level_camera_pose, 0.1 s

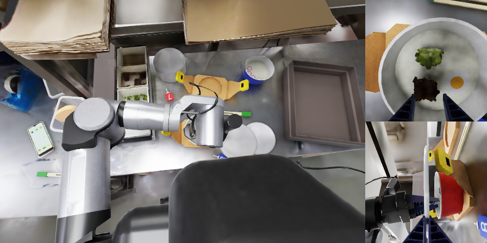R 257 666 68, -57 5 82, 3 100 -4, 4. L 66 699 169, -1 98 17, 99 0 11, 35. Camera 819, 0 95 30, 100 0 0
R564667267443505582503600496004 L516675292499598517599500511035

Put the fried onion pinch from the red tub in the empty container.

R564666267443505582503600496000 L516679293499599514599499511034
